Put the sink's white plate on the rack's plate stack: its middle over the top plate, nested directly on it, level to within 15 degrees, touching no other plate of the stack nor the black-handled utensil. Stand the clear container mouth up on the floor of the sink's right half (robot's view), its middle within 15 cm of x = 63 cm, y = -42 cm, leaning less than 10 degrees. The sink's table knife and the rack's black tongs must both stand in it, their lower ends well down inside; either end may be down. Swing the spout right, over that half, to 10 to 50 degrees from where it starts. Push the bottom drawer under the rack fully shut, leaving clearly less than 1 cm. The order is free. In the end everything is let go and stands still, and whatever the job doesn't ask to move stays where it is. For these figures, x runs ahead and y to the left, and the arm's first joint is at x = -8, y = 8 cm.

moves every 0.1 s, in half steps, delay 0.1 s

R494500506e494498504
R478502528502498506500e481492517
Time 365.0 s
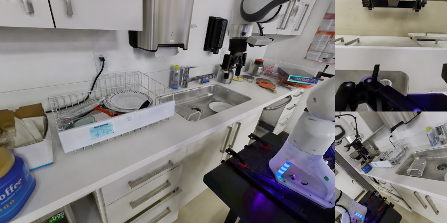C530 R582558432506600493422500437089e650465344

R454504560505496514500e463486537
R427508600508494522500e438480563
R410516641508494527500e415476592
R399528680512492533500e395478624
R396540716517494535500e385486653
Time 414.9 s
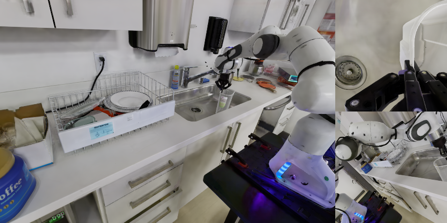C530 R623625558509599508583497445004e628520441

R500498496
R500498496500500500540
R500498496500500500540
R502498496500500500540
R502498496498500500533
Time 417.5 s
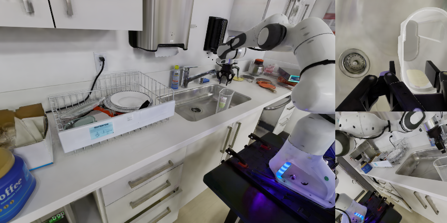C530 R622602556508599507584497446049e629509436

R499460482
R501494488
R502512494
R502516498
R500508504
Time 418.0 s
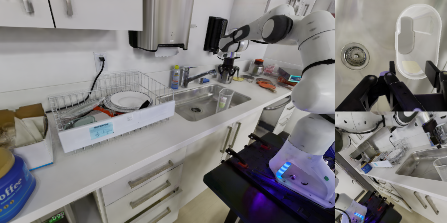C530 R622597553508600506584497446049e629503433

R501502510
R501498512
R501498512
R501498510
R501500508
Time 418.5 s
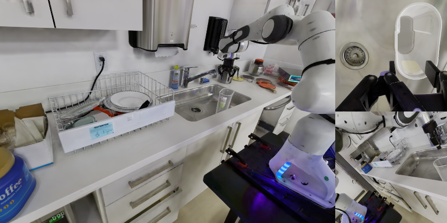C530 R622597553508599506584497446049e629503433

R500500506
hold
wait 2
R496502502e498502500
R492506501502504500500e496502500
R482512499502510500500e494502500
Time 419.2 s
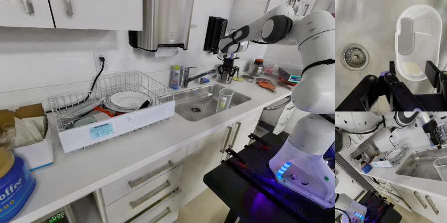C530 R622597554508599507584497446049e628503433

R472520496502516502500e490502501
R461528493504520504500e488500499
R453536489504524504500e484498497
R445540484504530506500e482496495
R436544479505534508500e480496495
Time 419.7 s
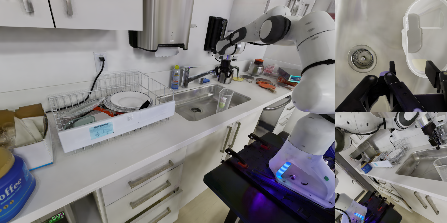C530 R615601554507599509577500436049e626504433

R430548475505538508500e477494494
R426552469505542510500e475494492
R419554464505546510500e473492490
R415556458505548512500e473492490
R412558454505552512500e471490488
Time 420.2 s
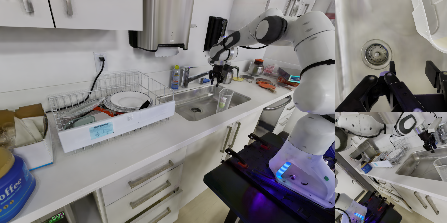C530 R601610551504599511561506421049e621504433

R410560448505554514500e471490488
R408560443505556514500e469490486
R407560437503558516500e469490486
R409558430503558516500e469490484
R410556426501558518500e471490484
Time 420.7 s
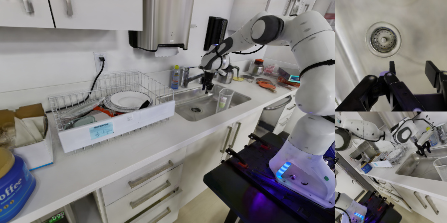C530 R583621542500599514529514405049e615504431

R412554422501560518500e471488484
R416552418499560518500e471488482
R418550416499560520500e471488482
R421548412499558520500e473488482
R427544411497558518500e472488480
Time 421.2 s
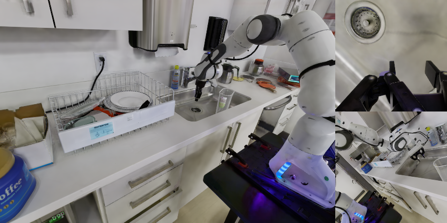C530 R566632530495598517490516402049e608504429

R431540409495556518500e474488480
R437536410495554518500e474488480
R441532410495552518500e476488480
R447530412495550518500e479486482
R454526413495548516500e481486481
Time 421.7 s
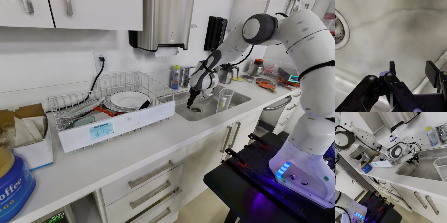C530 R553641516490598519455512411049e602504426

R458522417495544514500e483486481
R462518423495540514500e485486483
R467514428495536512500e489486483
R473510434495532512500e491486485
R478506439495526510500e493486486
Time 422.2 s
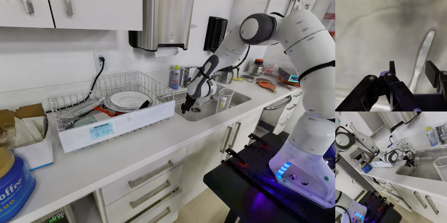C530 R546647504486597521432506427049e597504423

R482502447495522508500e495486488
R485500455494516506500e499486490
R489496465494510504500e501486492
R492492473496506504500e503486492
R492490478
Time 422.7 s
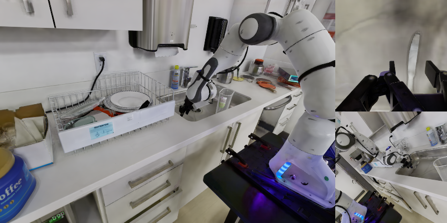C530 R544649498484597521423501436049e595504422

R492490478
R492490478
R492490478
R495490482
R499490488
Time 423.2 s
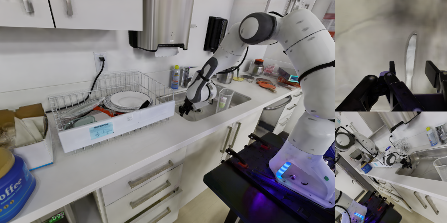C530 R543649497484596521423500437049e595504422

R502494494
R502498498
hold
hold
hold
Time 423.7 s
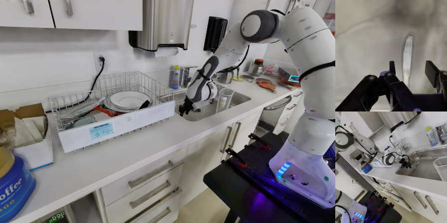C530 R543647495483597520423500437049e596502421

hold
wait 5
R486530507498496500487
R475556512498492502487
R469568516496492502489
R466578525498490502500
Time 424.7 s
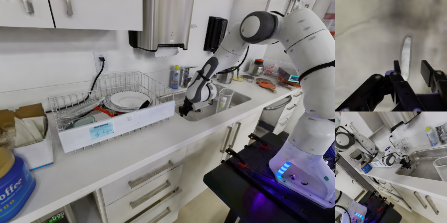C530 R541650495482597519423498437036e596504422

R468576528500490502500
R470570528500490502500
R472560526500490502500
R480542524502490500500
R484534521502492500500
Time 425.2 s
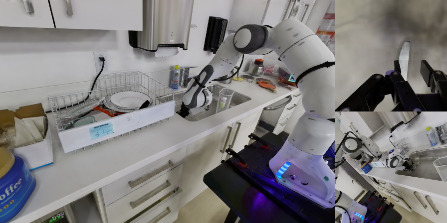C530 R537661496480597517424496435036e594514427

R487530519502492500500
R489528517502494500500
R493526515502494498500
R493528513502494498500
R493528513502494498500
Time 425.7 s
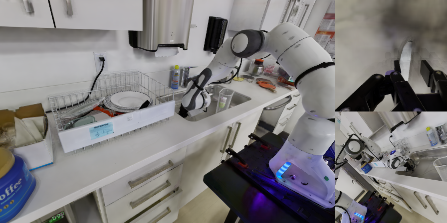C530 R536665498480597517425496434036e594519429

R493530513502494498500
R495526510502494498500
R495520510502494498500
R495516510502494498500
R495512510502494498500
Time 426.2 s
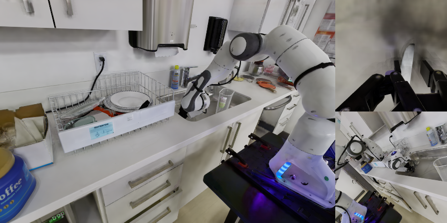C530 R536667498480597516425495434036e594521429

R497512508502494498500
R496512506502492498500
R498510504502494498500
R500512502
R502512500
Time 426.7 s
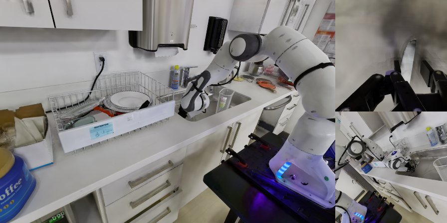C530 R535667499479596517426496432036e593522430

R502512498
R504510498
R504510496
R504510496
R504510496
R504510496
R504510494498500498465
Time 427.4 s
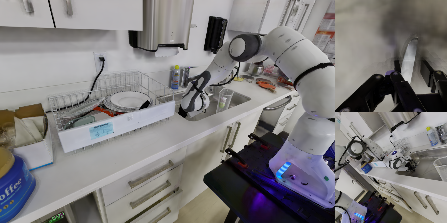C530 R535668500479596517427497432036e593523430

R504510494498500498465
R504510494498500498468
R502508496500500500478
R499508492498500500485
R499508492498500500486
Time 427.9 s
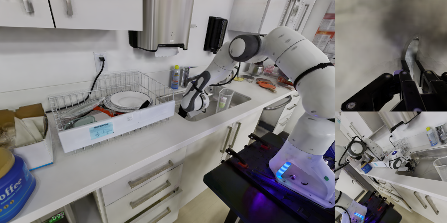C530 R535668500480596517427497432015e593522430

R499508492498500500486
R499508492
R499508492
R499508492
R499508492
R497480492
R498452494
R500418494
R502384496
R516346495
R529322490
R533352482
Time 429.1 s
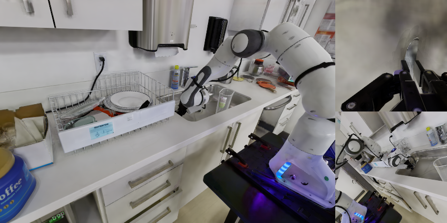C530 R534656503480596517427497432015e595515428

R544348475
R550344470
R554332468
R546362471
R548354468
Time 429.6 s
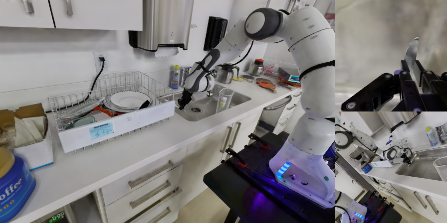C530 R538637503480597517427497432015e601500423

R550348466
R552334466
R544364469
R546358467
R546354465
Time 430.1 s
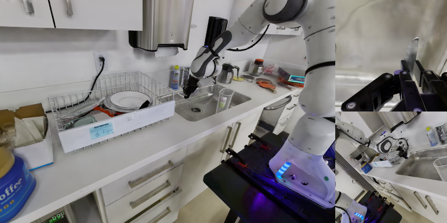C530 R544615503481597516427497432015e609485414

R550340466
R542370467
R544362467
R544358465
R548344466
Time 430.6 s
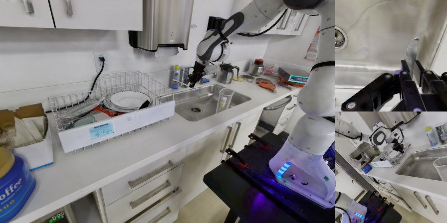C530 R550595502481597516427497432015e616475404

R538374469
R528412470
R516452469
R510478471
R508484475
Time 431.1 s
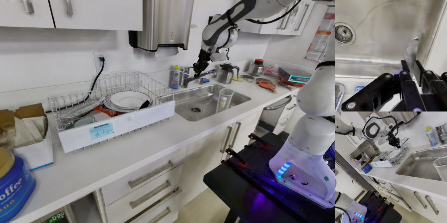C530 R555579501482597516427497432015e620470395

R509480481
R507478489
R504482494
R500490498
hold
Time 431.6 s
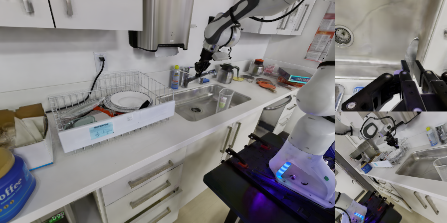C530 R556576498480597516427496432015e621468392

R496504504
R497506508
R497506508
R497504508
R497504508
R496506506
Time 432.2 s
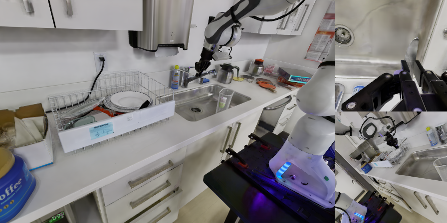C530 R556576497480597516427496432015e622468391

R496504506
R496502504
R496500504
R498498504
R498496504
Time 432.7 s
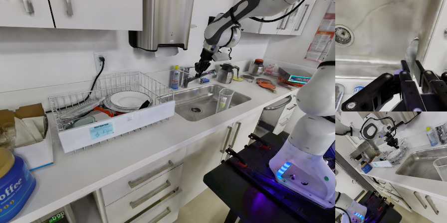C530 R556577498480597516427496432015e621468391

R498496504
R498498502
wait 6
R502500502500498498490e500500500
R511500507504496496490e500500502
R521502518507490489490e500502506
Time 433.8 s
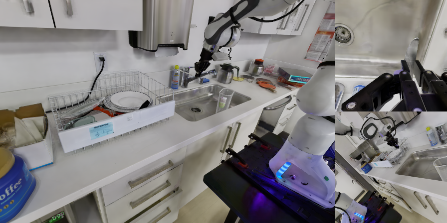C530 R555577498480596517427496432015e621468392

R536504531511484483490e501504510
R554504546514476475490e501506516
R569506559518470469490e502508522
R579506570519464464490e504510526
R588504580521460458490e504512530
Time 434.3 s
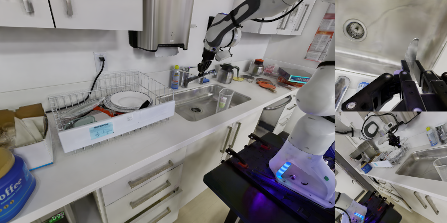C530 R564578506490597523439512422015e622469394

R597502587523456454490e504514532
R603500591522452448490e504516534
R607496594522448444490e505516536
R611492598522446440490e507518536
R616488602519446436490e507520538
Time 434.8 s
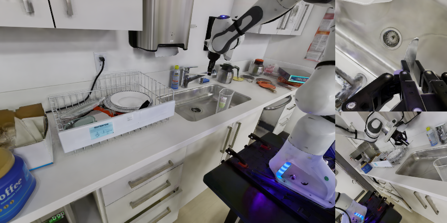C530 R582578520511593535469537412015e623471399

R618484602517444435490e507520540
R616482602515444431490e509522539
R616478600513444429490e509522539
R611476596511446429490e509522537
R607474590507448429490e509522535
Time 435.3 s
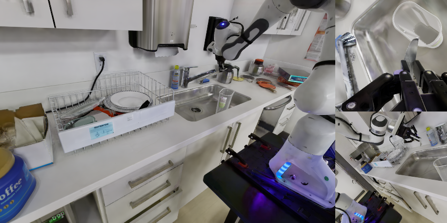C530 R606574538534579552520548414015e625474405

R599472587505450429490e511522535
R592470581503452432490e510522533
R584472574501454434490e510520531
R577472569499458436490e510520527
R567474561500462442490e510518525
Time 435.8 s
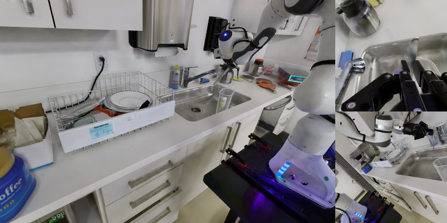C530 R626569552547559566563530428015e627478411

R556478554498466448490e510518523
R545482545499470454490e507516520
R535484538497476462490e507512516
R524488528498480470490e505510514
R514490521499486480490e505508510
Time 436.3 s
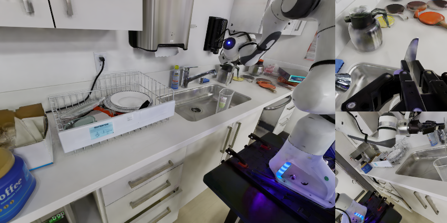C530 R638566560551544574580505441015e628481415

R505494514501490488490e502504506
R499496508502492494490
R496498506502494498490
R496498504
R496498504
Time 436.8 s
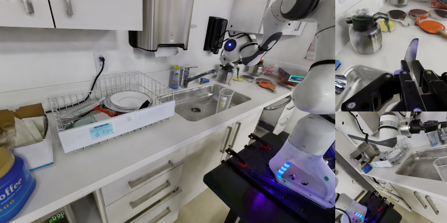C530 R639565562551541575583500444015e629481416

R496500504
R498500502
hold
hold
hold
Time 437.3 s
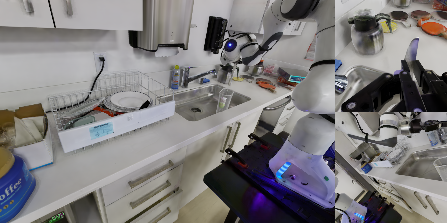C530 R639565563550541576584499446015e629481416

hold
R498530500
R500560502
R502586504
R502600504
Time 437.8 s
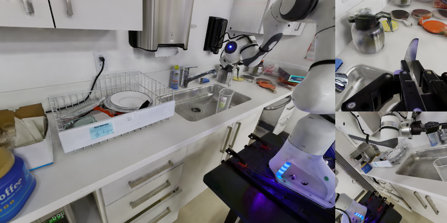C530 R639569563549541577584500446015e629483417

R505602508
R505596510
R505592512
R507588514502504496490
R507586516504504496490
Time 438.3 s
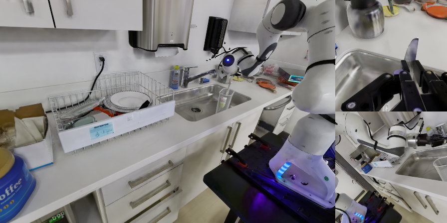C530 R639589563548543576585501447015e628491425

R507584516504504494490
R507586518506504494490
R507580516506504494490
R505556516506504496490
R503546514506504496490
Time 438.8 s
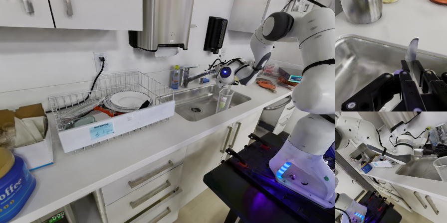C530 R640607564548544576584500446015e627501432

R503534514506502494490
R503530512506502494490
R503526510506502494490
R503522508506504494490
R503510508506504494490
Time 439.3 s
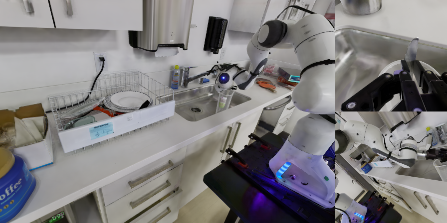C530 R640616565548544576584501446015e627507435

R502506506506502494490
R500504506506502494490
R502506504504502494490
R502508504504504494490
R502510502504504494490
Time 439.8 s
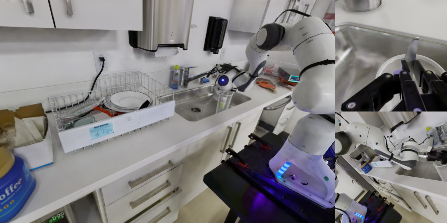C530 R640620565548544576584501446015e627510437

R502504502506504494490
R502498502506504494490
R500494502506502494490
R500490502504502494490
R502490502504502496490
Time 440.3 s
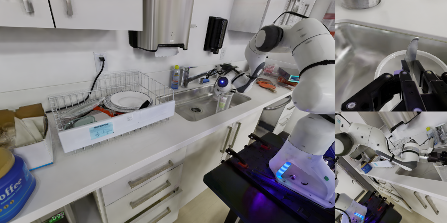C530 R640622565548543576584501446015e627511437

R502490502504502496490
R502492500504502496490
R500494500
hold
hold
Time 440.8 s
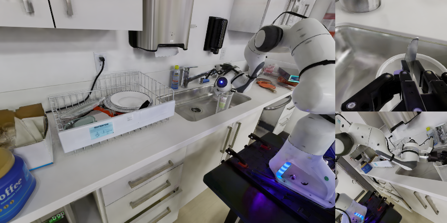C530 R640621566550541576584500445015e626511437

R502500498
R504502498
R502500498
hold
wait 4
R500500496500500500515
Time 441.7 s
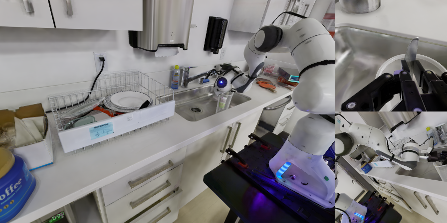C530 R641621566550541576584500445015e626512437

R500500496500500500515
R500500496500500500515
R500500496500500500507
hold
hold
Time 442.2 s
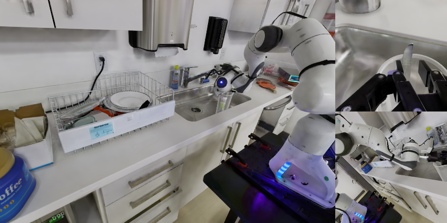C530 R641621566550541576584500445030e626512437

hold
hold
hold
hold
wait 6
R489482485
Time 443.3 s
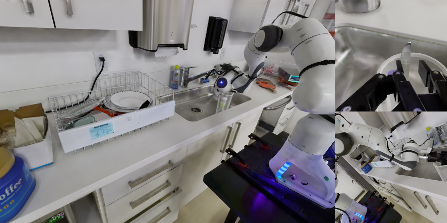C530 R641621565550541576584500445030e625511437

R480464471
R471440456498500502500
R466420448496500502500
R470396444488502507500
R478378443483504511500
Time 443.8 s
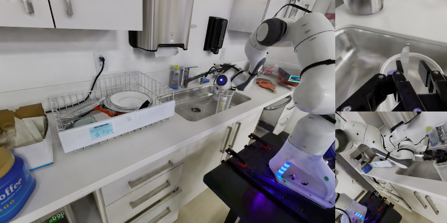C530 R636614561549541577584500446030e625503433

R482368445475502514500
R484364447471498516500
R486364449469498518500
R486366449467496520500
R482368451467494520500
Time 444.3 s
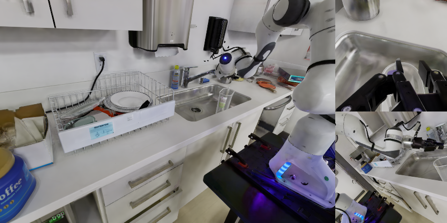C530 R633590552548554569582500443030e627485419

R479368455469494520500
R477366458471492520500
R477366460474492522500
R484404473481492515500
R495442486489494509500
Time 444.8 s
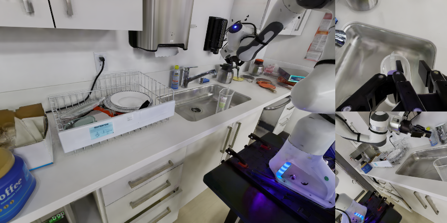C530 R629564543539572557582500443030e632473404

R498478498494496504500
R498498506496496502500
R499500512
R499494516
R499490518
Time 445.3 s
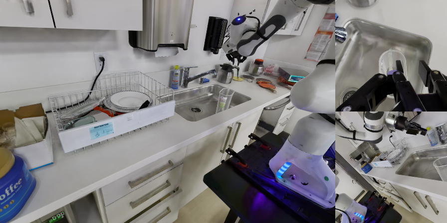C530 R629562540538574555583499444030e632471400

R497490520
R495490518
R495496516
R495502512
R497504508
